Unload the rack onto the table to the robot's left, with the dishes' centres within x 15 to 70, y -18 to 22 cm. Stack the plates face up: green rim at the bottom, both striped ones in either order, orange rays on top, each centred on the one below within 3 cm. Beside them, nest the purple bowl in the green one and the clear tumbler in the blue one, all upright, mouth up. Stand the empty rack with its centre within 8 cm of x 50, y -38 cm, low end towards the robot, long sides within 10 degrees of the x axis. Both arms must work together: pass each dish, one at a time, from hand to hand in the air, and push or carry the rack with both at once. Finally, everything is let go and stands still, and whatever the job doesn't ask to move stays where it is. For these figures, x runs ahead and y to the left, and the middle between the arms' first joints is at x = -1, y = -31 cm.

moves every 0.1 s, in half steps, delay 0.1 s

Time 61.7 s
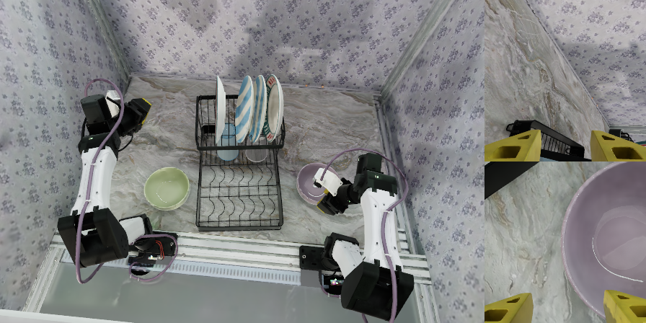C561 R561702331468592523557499582041 L429669394536540584548415521027

hold
R487522506
R474544513
R466560522
R471560539509506498500
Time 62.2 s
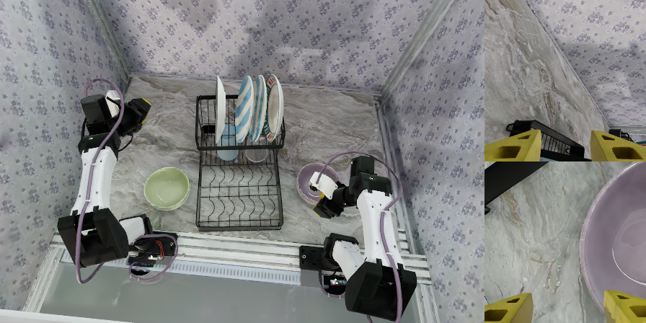C561 R556708328465592516553505585041 L429669394536540584548415521027

R481552551512510495500
R488548556514512495500
R500534551512514492500
R506518537510512494500
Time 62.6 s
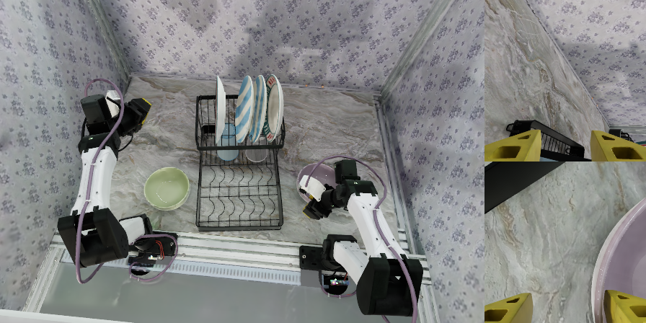C561 R552716331464592517553505585042 L429669394536540584548415521027

R511500533512510492500
R511498528510508494500
R510496526510506494500
R511496525510506494500
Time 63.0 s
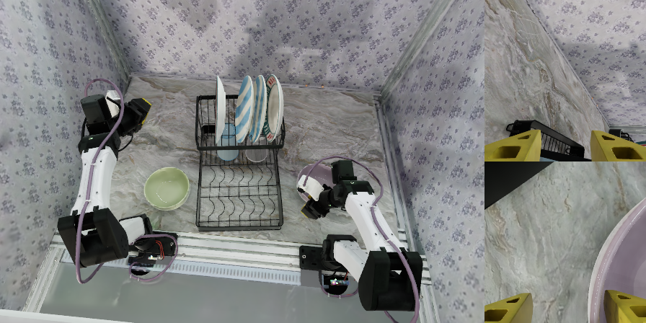C561 R551717333465592518555505583042 L429669394536540584548415521027

R509498522509504495500
R505498514506504495500
R502498509503502497460
R501498504501500499460
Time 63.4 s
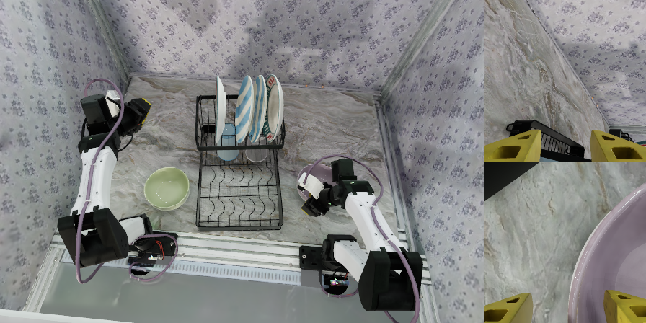C561 R552717335467592522557501582019 L429669394536540584548415521027

R501498501501500499481
R501498499500500500493
R501498499500500500493
R501498499500500500493
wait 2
R499470499
R497442497
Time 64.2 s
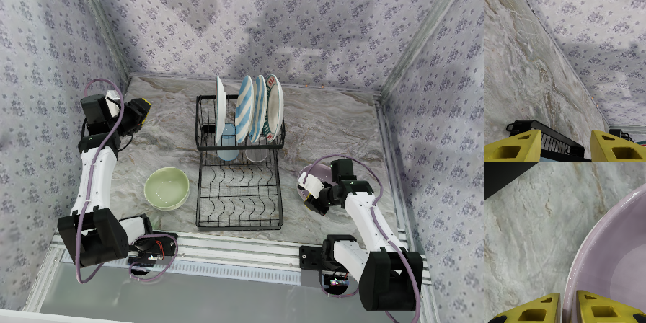C561 R552717336468592523557500582008 L429669394536540584548415521027

R485402489503500500493
R471374486507498502494
R452356476512494505494
R440358462509494508494
